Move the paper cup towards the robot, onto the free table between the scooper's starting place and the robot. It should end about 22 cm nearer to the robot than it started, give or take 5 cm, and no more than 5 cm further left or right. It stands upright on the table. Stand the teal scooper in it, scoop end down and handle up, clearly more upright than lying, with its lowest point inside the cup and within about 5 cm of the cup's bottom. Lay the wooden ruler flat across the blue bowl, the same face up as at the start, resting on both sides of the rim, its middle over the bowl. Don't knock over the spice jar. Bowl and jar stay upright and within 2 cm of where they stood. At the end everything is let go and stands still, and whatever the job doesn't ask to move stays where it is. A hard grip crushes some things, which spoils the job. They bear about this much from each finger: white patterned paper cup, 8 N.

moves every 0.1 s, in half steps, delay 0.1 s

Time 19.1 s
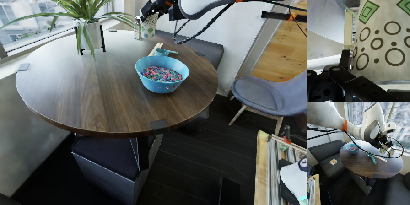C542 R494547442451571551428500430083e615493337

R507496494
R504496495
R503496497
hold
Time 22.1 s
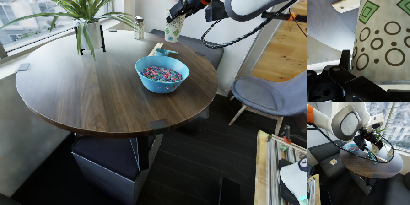C542 R522541420451572550429501430083e642478316

R565508450
R563512450500504504500
R566520449500504504500
R567528445501504503500
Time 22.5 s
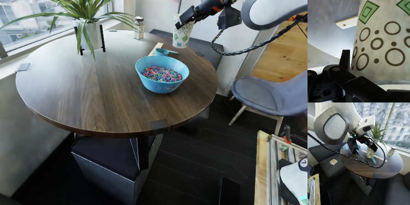C542 R531544412452572550429501430083e650477310

R564538448503504503500
R555540453502504505500
R544538459502504505500
R531524471500504504500
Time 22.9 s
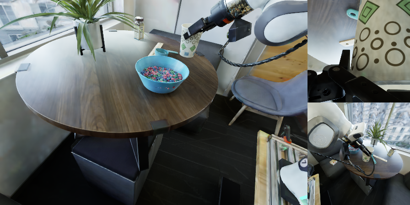C542 R539551406452572550429501430083e655477306

R518520481500504504500
R511516489502504505500
R507516494502504505500
R503516497502504505500
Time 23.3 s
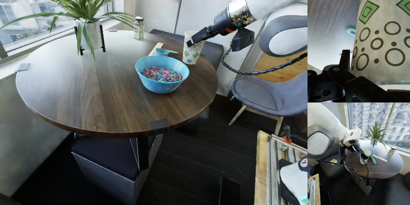C542 R541556403452572550428501430083e657477304

R501508498502504505500
R497506501502504505500
R495506502
R494508504
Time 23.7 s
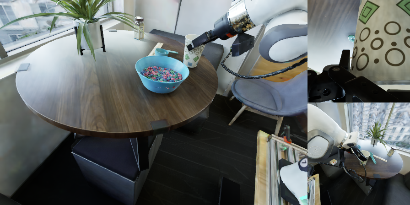C542 R542558402453572551428502431083e656477303

R492512503
R491510505
R490506504
R490502504
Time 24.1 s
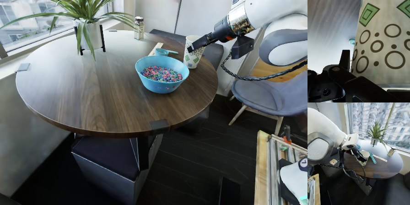C542 R543560402453572552428502431083e655477303

R490498504500502506505
R490496504500502506505
R490496504
R491498505
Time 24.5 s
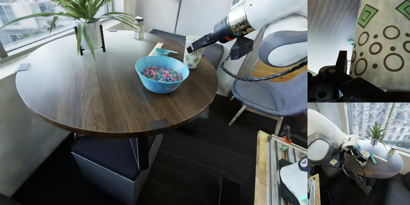C542 R542560402452571552427501431088e655477303

R493498506
R495498507
R498496506
R498496506
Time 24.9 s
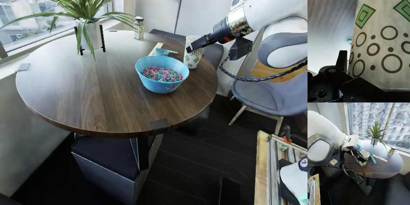C542 R542560402451570552427500432088e654477304

R498496506
R499498504
hold
hold
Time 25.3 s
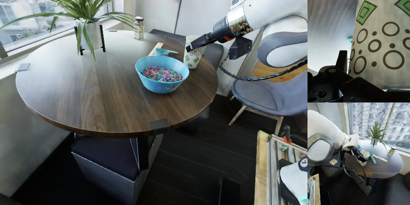C542 R542559403451570552427500432088e654477304

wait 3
R509504488
R517508479
R530506469
R541504456
R552478445
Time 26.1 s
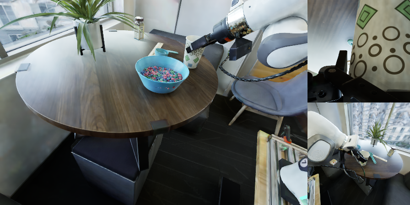C542 R543561402452571552427500432088e656477303

R557454437
R559426439496504500500
R560410442492510499500
R553406454484518498500
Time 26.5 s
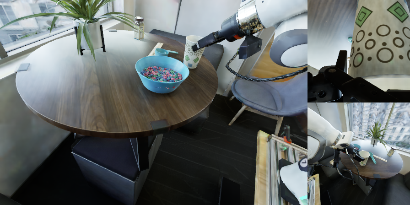C542 R547553397452571552425499433088e664478297

R543410463477524497500
R530420478471532497500
R517430485467536497500
R505444493462540498500
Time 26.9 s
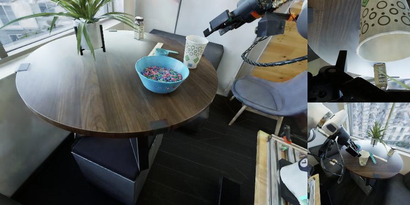C542 R554539394461577551416493446088e671480292

R494454500460540499500
R478474517460542499500
R465492534460542497500
R451512552460542497500
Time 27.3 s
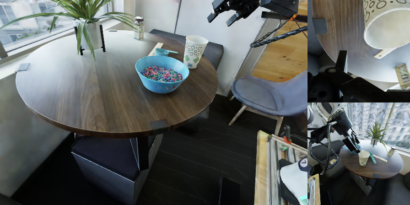C542 R554532396470585544407484467088e667479295

R441524563458542496500
R436530569458544496500
R433532572458544496500
R431530571458542498500
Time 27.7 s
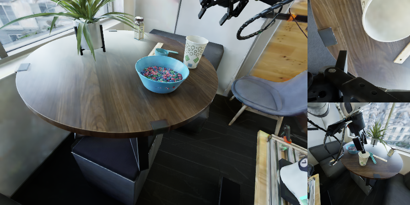C542 R549536407480592534402482492088e653477306

R430526569457542500500
R430524569457542500500
R430522569457542500500
R430522569457542500500
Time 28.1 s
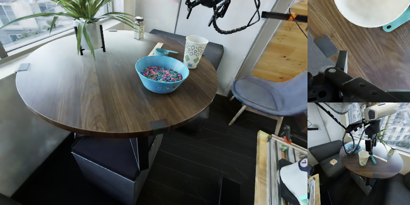C542 R542540418487597520403484517088e638481322

R429522571456542502500
R430526563456542502500
R431530554458540503500
R435540532458540503500
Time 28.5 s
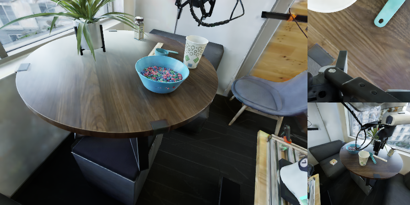C542 R536545428491599504410490542088e624490337

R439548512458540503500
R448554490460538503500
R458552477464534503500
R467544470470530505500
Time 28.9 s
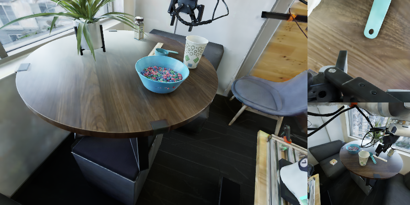C542 R530554430491599489420499560088e616500348

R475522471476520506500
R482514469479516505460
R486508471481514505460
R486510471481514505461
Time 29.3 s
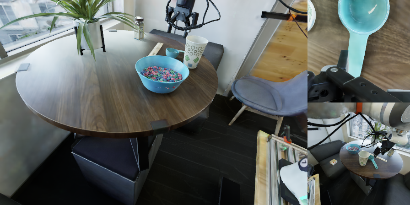C542 R528559428489598483427504568076e614503351

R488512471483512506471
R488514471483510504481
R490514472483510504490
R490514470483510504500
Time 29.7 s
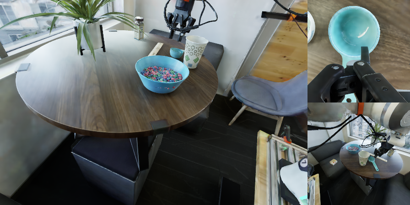C542 R526562427488597480431507572047e613504351

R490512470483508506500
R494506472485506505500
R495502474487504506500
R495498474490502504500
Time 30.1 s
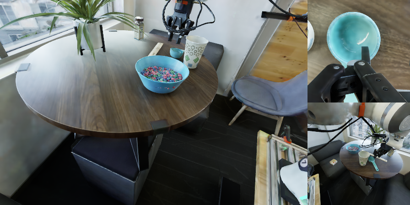C542 R526564427487597477434509574047e613505352

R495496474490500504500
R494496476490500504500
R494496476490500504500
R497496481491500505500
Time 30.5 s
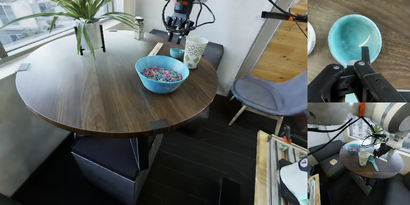C542 R525564425487596475434510574047e613505352

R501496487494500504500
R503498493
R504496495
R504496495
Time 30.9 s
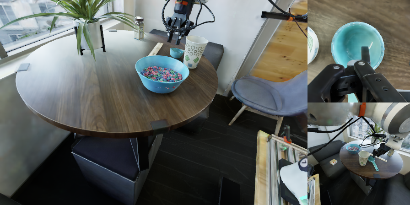C542 R525564424485595473434511574047e613504352

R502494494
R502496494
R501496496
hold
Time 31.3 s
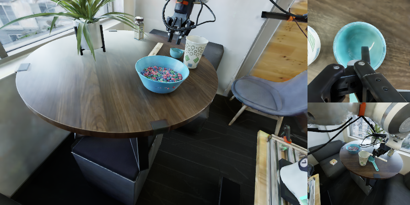C542 R525563424485595473434511574047e614504352

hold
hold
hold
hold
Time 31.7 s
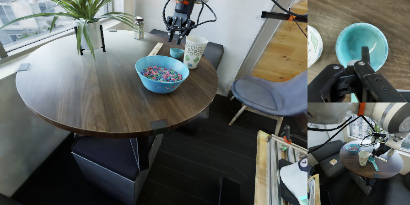C542 R525563423485595473434511574047e614503351

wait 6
R524500510507502498500
R549500517513504499500
R568498518516504498500
R578496514517504496500
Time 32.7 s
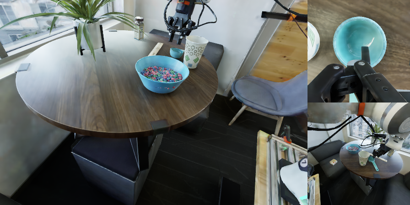C542 R528564426484596476434507575047e616501350

R574494508515502495500
R558496501512502496500
R548500500510502497500
R542502504510502497500
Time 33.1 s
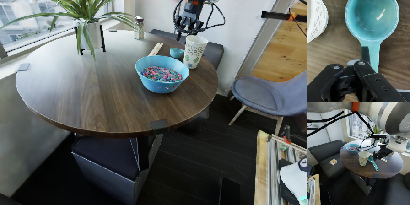C542 R536562427484597481436504576047e621495345

R538504507508502497500
R536502508509500495500
R533500509508500497500
R531498508510500497500
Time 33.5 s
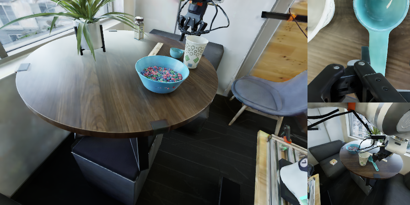C542 R540563427484597484436502577047e624492343

R531498508510502497500
R529498507508502497500
R523498507506500496500
R517498507
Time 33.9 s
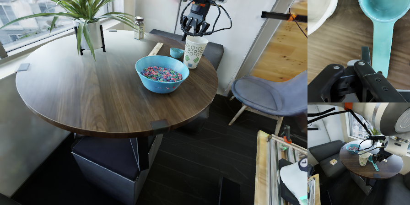C542 R543563428484598486436501577047e625491341

R512498507
R510500508
R510500508
R509498506
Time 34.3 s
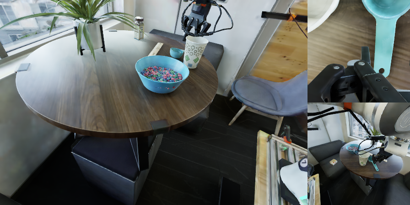C542 R543563428485598487436501577047e626490341

R506498502
hold
hold
hold
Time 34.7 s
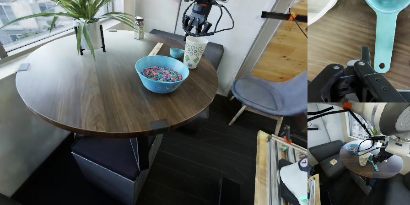C542 R544562429486598488436500577047e626490340

hold
hold
hold
R499520502
R499538502
